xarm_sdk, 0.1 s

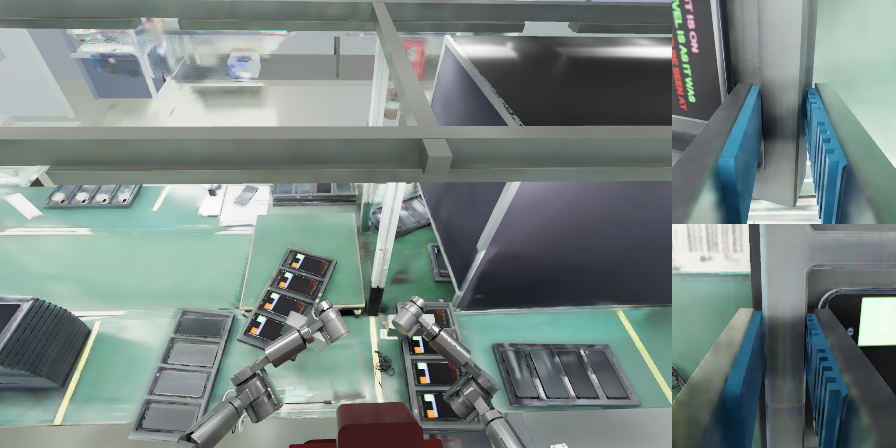R 492 -213 71, 15 -6 -99, -4 -100 6, 16. L 449 155 120, 9 28 -95, -32 -90 -30, 17. Camera -55 68 1220, 69 -4 -72, -3 -100 2
right.set_servo_cartesian([491.8, -212.6, 70.9, 176.5, -8.6, -1.5])
right.set_gripper_position(186)
left.set_servo_cartesian([448.5, 155.4, 119.9, -162.6, 0.4, -19.6])
left.set_gripper_position(199)

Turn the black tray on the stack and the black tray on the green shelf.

right.set_servo_cartesian([491.9, -212.2, 72.1, 176.7, -8.7, -1.6])
right.set_gripper_position(358)
left.set_servo_cartesian([448.7, 155.3, 122.5, -162.6, 0.4, -19.0])
left.set_gripper_position(336)
